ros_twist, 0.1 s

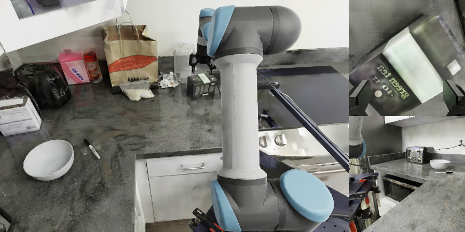R 588 -483 122, -3 7 -100, -92 -39 0, 75. Camera 77 386 723, 46 -58 -67, -78 -62 0

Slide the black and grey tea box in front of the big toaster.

twist: {linear: {x: 0.004, y: 0.003, z: 0.001}, angular: {x: 0.00, y: 0.00, z: 0.00}}
gripper: {position: 0.075}
